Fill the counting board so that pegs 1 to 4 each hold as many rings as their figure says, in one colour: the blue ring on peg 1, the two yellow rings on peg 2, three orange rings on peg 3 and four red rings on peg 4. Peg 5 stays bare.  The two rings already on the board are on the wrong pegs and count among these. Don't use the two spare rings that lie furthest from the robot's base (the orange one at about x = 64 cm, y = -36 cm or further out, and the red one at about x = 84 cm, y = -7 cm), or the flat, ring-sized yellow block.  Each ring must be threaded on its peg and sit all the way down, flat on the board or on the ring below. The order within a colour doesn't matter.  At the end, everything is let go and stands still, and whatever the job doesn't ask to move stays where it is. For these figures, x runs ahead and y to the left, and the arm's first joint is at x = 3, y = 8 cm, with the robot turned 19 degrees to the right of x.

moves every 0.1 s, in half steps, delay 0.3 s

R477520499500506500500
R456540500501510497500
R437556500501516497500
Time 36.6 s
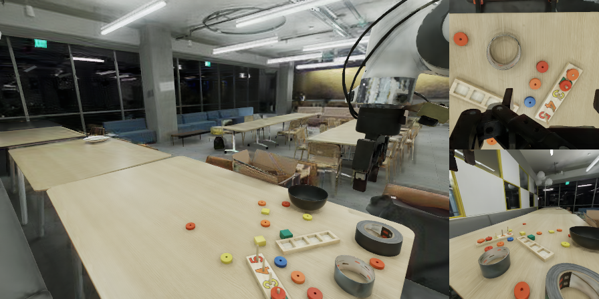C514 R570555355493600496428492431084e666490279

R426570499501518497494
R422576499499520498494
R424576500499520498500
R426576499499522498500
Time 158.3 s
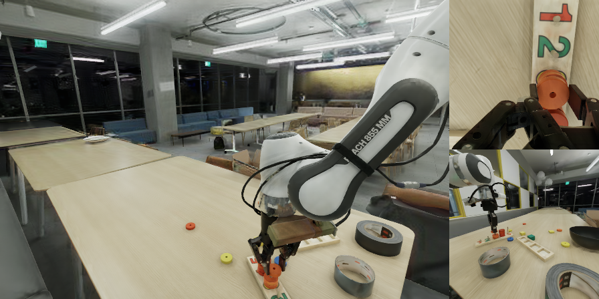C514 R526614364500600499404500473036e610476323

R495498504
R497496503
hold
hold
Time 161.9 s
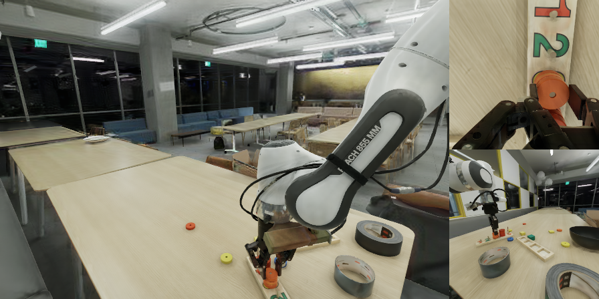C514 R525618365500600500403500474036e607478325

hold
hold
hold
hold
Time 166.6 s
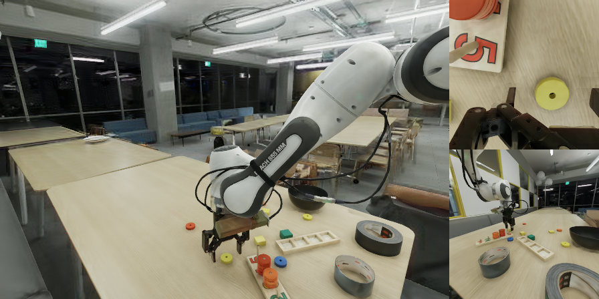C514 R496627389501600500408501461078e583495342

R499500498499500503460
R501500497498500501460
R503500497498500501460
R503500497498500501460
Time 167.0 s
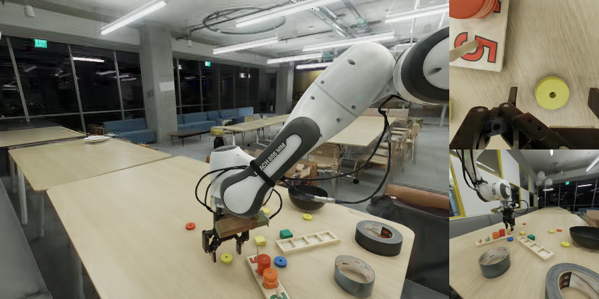C514 R496627389501600500408501461075e583495342

R503500497498500501460
R503500497500500500463
R503500497500500500465
R503500497500500500465
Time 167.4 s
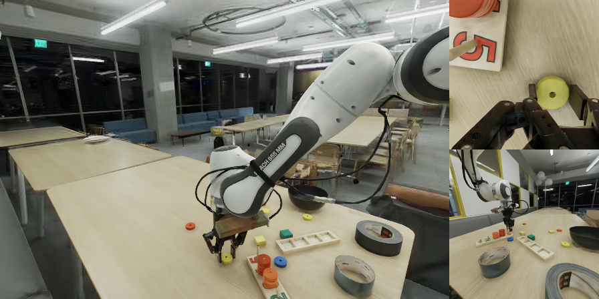C514 R496627389500600500408500461038e583495342

R503500497500500500465
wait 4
R503482497
R503464497
R519428481
R534396463
R554376442
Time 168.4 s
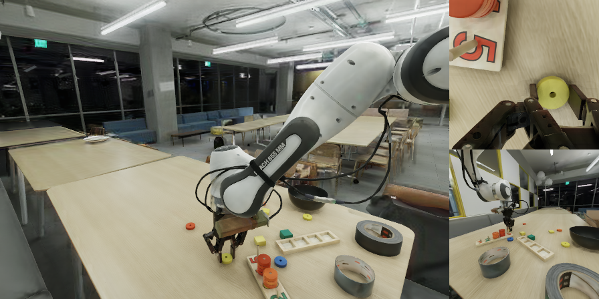C514 R496626389500600500408500461036e583494341

R570366426
R582370416
R589378412
R595392405
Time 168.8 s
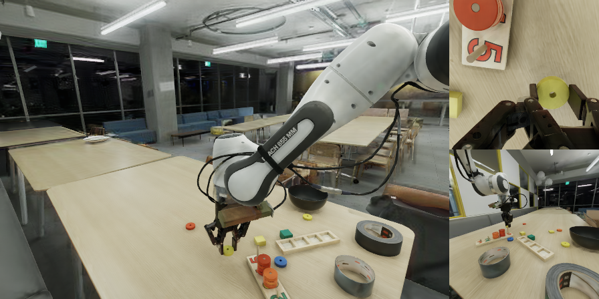C514 R498615386498600501408499460036e590489337

R600402401499504496490
R599434404499506496490
R594462408499506496490
R583484420501506496490
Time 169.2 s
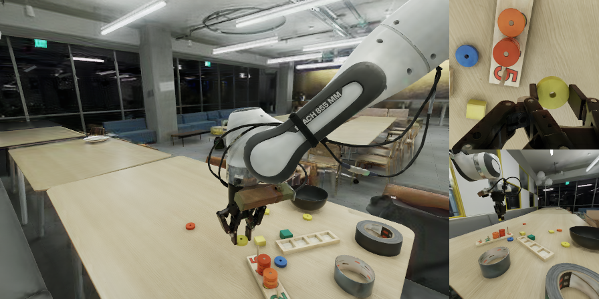C514 R508599375498600500409499459036e604479327

R568518433501506496490
R554542446501506497490
R539558458502508499490
R523566469501508502490
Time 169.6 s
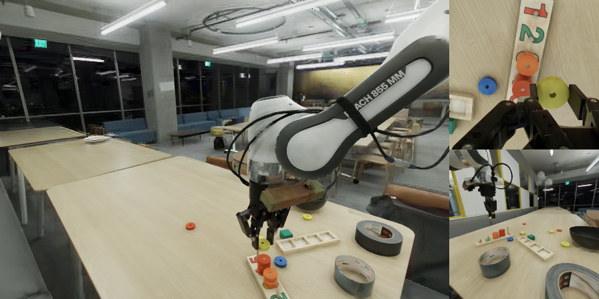C514 R520595362500600499409500458036e617475318

R512560479501506502490
R502554487501506502490
R493546492
R489538493
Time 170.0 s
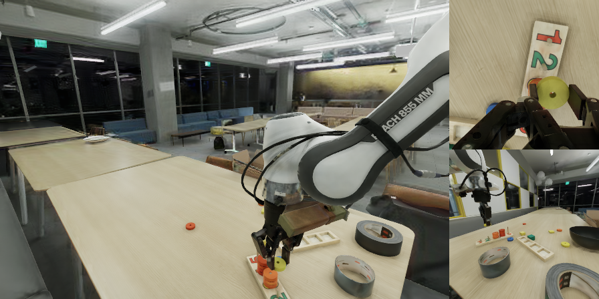C514 R527603357501600499409501459036e619474316

R487530494
R486518496
R486514496
R485514499
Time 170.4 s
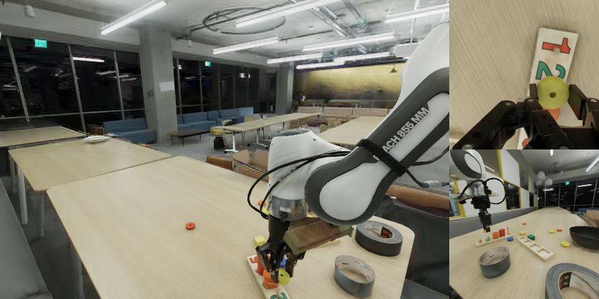C514 R529611355500600499409500459036e616475318

R485516499
R487518498
R487520498
R487514500
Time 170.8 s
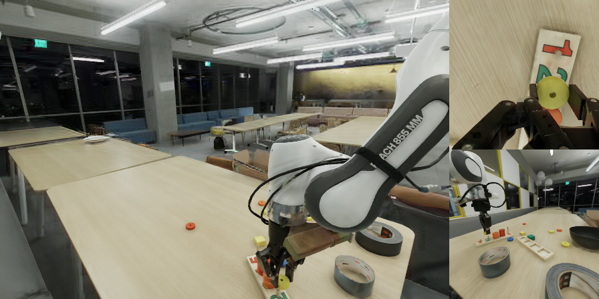C514 R529614355500600499409500459036e614475319

R485506501
R485502501
R485498501
R485498501
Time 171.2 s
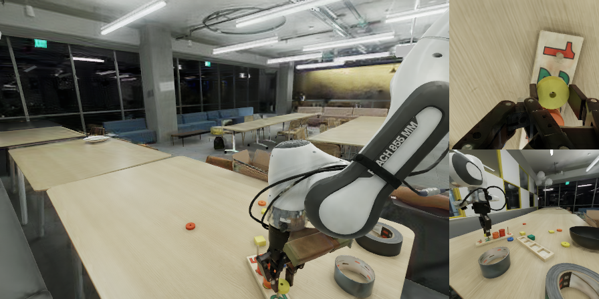C514 R529616354500600498409499460036e613476320

R485498501
R488498502
R489498504
R491498505
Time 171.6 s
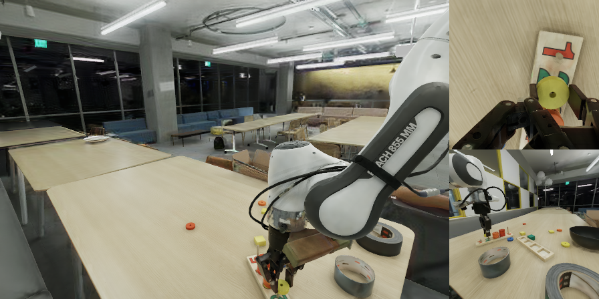C514 R529617354500600499408499460036e612476320

R493500504
hold
hold
hold
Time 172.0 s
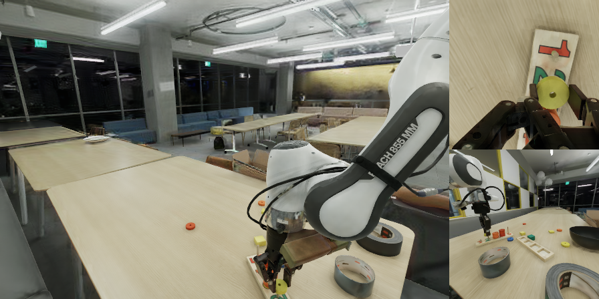C514 R528617354500600500408500461036e612476320

hold
hold
hold
hold
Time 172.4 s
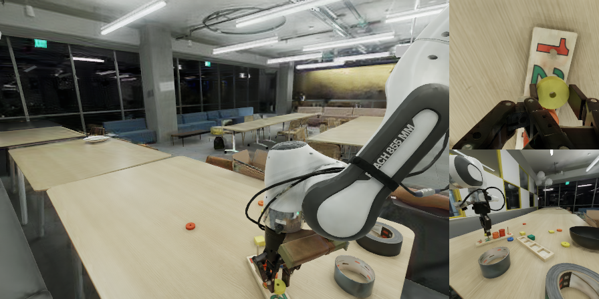C514 R527617355500600500408500461036e611476321

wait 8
R504502501
R504508501
R504508501
R504508501
R504508501
R504508501
R504506501
R503504501
hold
hold
hold
hold
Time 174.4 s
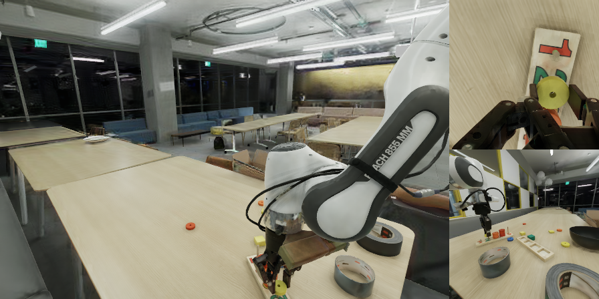C514 R528618355501600499408500461036e611476321

R498502501
R496504501
R496506501
R496508501
R496510501
R496512501
R496518501
R498524501
R500522500
R500522500
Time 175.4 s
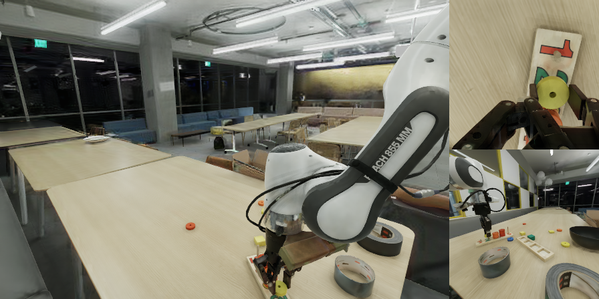C514 R528618355501600500408500461036e610476321

R498520501
R498518501
R498520501
R496522501
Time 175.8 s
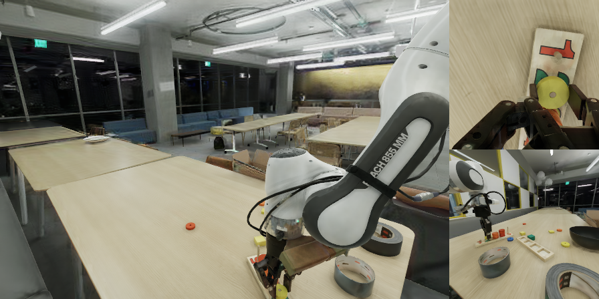C514 R528621354501600499408501461036e608477322

R496522501
R496522501
R496526501
R498530501
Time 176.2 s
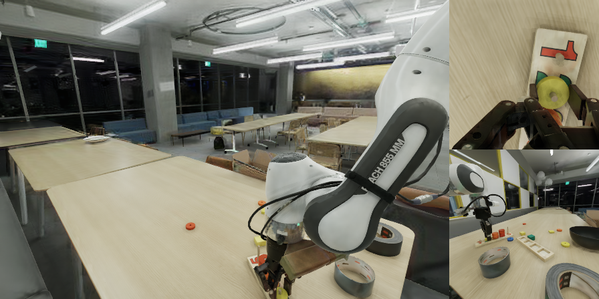C514 R528623354501600499408501460036e607477323

R500500500500500500490
hold
hold
hold
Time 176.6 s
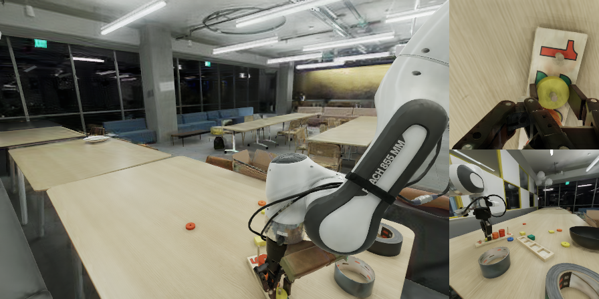C514 R528623354500600500408500460036e607478323

R500500500500500500517
R500500500500500500517
R500500500500500500517
R500500500500500500510
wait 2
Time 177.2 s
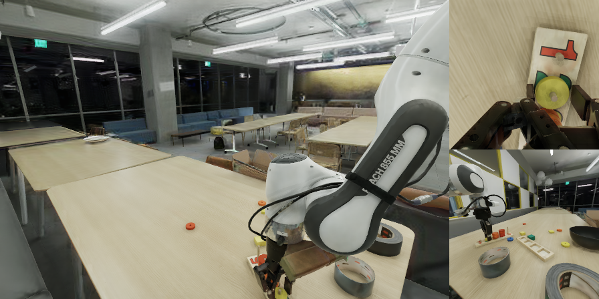C514 R528623354500600500408500460047e607478323

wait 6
R500478500
R500456500
R514422523500508500500
R527390544500514500500
R538394563498518501510
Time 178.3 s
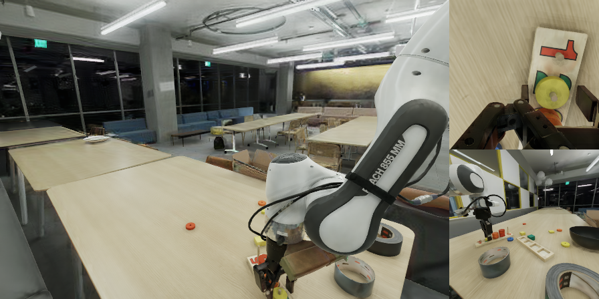C514 R528623355500600500408500460053e608477323

R544408570498520501510
R547430566496518501507
R547452566494516500500
R546466569494514500500
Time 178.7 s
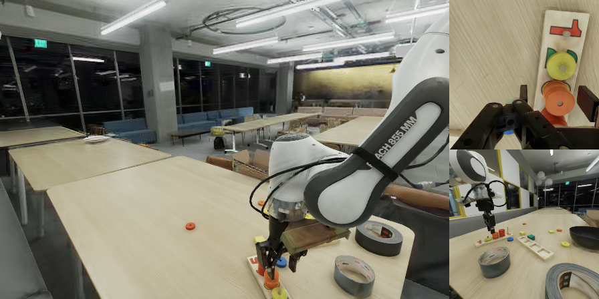C514 R531612362500600502406501466059e615475320

R545474572494514500500
R544480574494514500500
R544484576494514500500
R542488577496514499500
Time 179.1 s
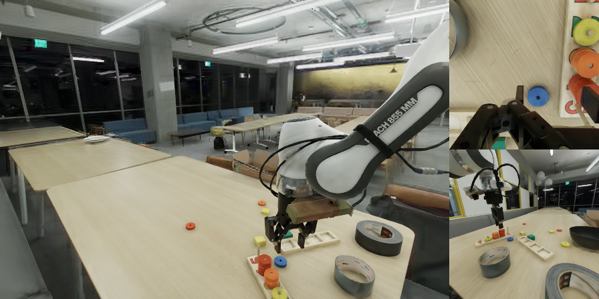C514 R539606374500600502403501476062e621474318

R541492579496512499500
R539498580496512499500
R540504582496512499500
R540508584496512499500
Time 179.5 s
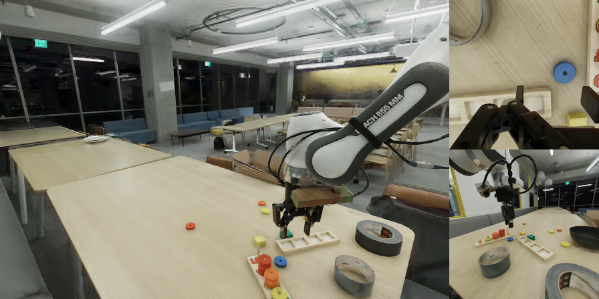C514 R547604386500600502401500485062e623474320

R539512586496512499500
R536514589496512499500
R534516590496512499500
R532518590496514501500
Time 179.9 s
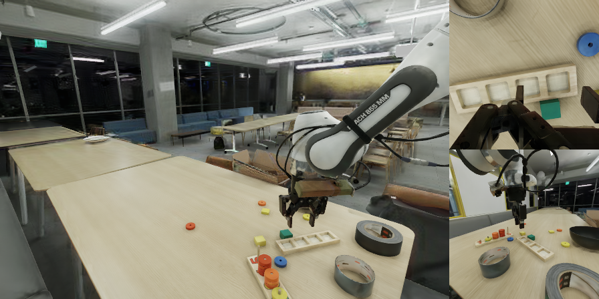C514 R555605398500600502400500493062e622475323

R531520589496514501500
R530522589497514503500
R528526592497514503500
R526526592497514505500
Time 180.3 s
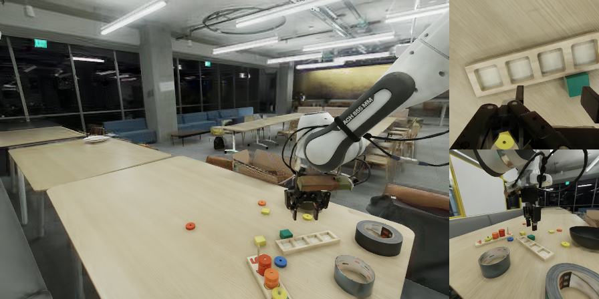C514 R563607410501600501400501502062e619476328

R527530594499514504500
R527532594499514504500
R527534594499514504500
R525538593499514504500
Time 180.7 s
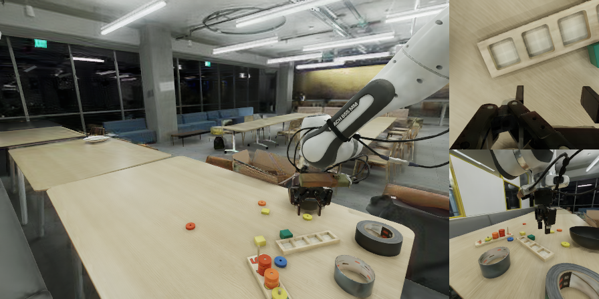C514 R570610422502600500401502510062e616478335

R521540590501512504500
R514538582501510504500
R509534571501508504500
R501524552501504504500
